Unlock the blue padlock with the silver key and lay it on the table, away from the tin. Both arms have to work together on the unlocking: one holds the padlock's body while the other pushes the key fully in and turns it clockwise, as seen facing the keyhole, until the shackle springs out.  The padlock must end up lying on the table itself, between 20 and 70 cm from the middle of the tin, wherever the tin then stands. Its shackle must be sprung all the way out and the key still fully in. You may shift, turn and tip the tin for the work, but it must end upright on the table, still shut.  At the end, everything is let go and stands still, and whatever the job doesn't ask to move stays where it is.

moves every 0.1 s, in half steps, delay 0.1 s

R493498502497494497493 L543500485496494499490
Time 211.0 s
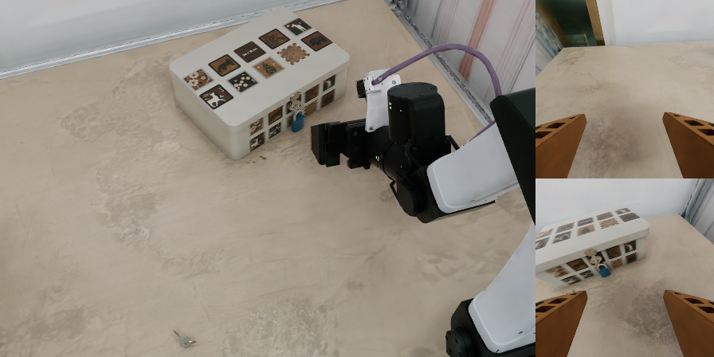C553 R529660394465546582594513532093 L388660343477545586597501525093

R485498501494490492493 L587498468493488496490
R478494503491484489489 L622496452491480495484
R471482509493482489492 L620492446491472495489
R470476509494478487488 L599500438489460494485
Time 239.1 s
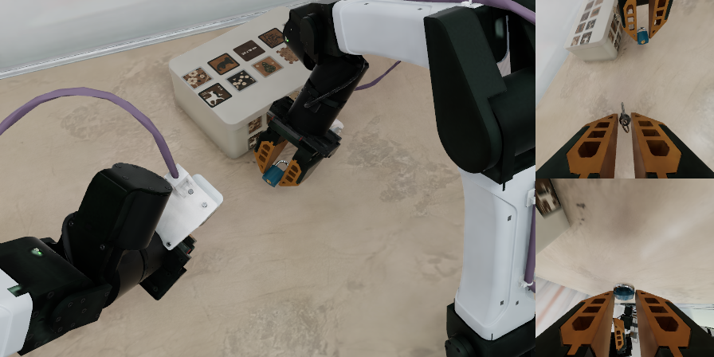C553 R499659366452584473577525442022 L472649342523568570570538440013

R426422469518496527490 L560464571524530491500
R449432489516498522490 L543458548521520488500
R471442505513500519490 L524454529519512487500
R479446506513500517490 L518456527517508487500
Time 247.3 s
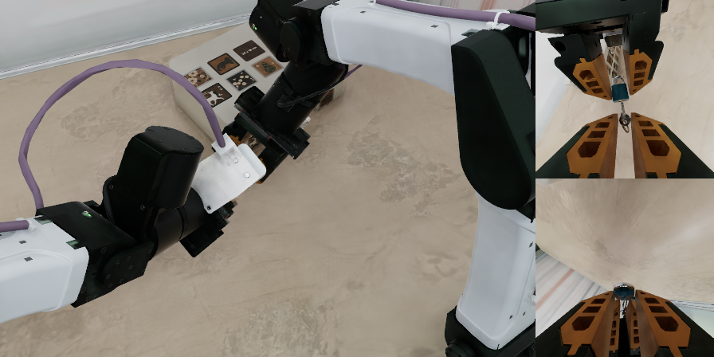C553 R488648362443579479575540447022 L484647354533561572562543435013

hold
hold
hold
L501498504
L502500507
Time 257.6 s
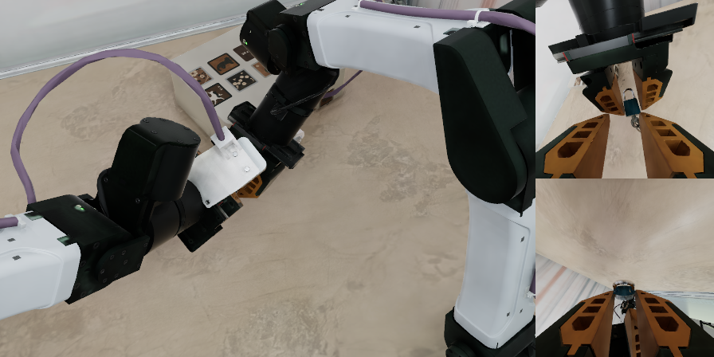C553 R486650356445577469577533445023 L484644354534560572561544434034

R560614480480504440490 L430482457501476490500
R559606495490504448490 L420480460502470488500
R554596502496504454490 L412480462504466487500
R552580507504504463490 L408480465504464487500
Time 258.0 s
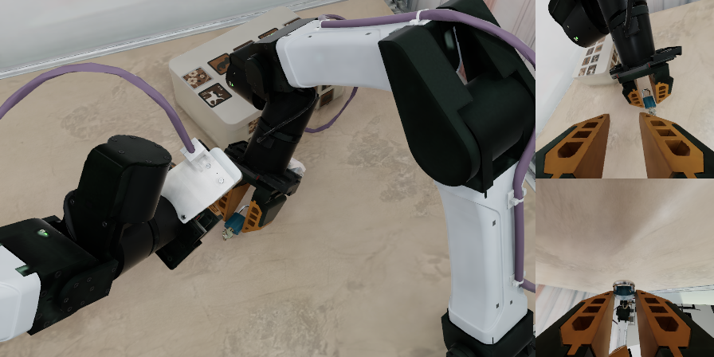C553 R488663349460580455582509443023 L477641347533559574567540438034

R549574512506504470490 L408482465504462487500
R545566517509502473490 L408482465504462487500
R541560522512502477490 L407486464504462487500
R541554522512502477490 L425494472503468491500
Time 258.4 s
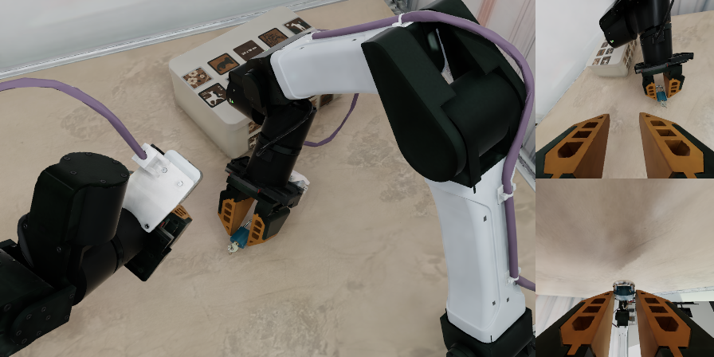C553 R490668348463580452582503442023 L468637343528555579577536448034

R542548520512502477490 L444502479501476496500
R541544522512502477490 L461510485500482500500
R542544520512502477490 L463514483497486501500
R542544520512502477490 L465514484499486502500
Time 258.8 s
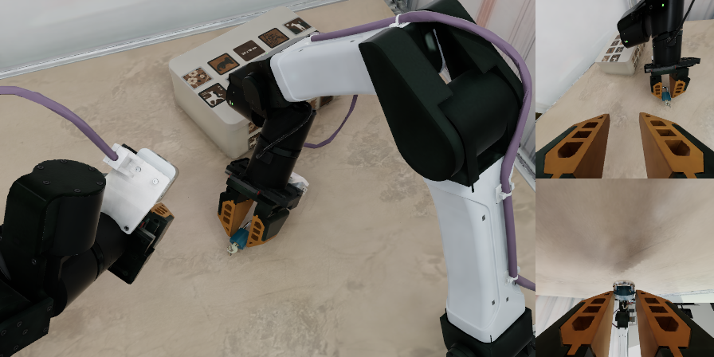C553 R489669348463580452582503442023 L464635342525552581582534453034

R540538520511502479490 L467512485499488502500
R532528519510500482490 L472508488499490502500
R523516518511500487490 L480500495500492500500
R518510515508500490490 L488500498
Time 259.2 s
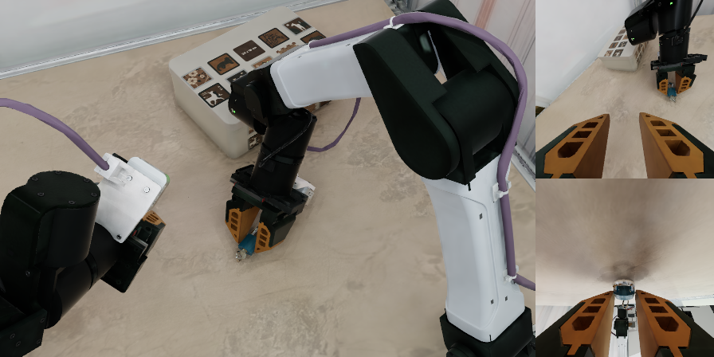C553 R493674348469583454582499443023 L461637340521553582583534457034

R513506511504500493490 L493506496
R507502504 L497508497
L499506496
L501504498
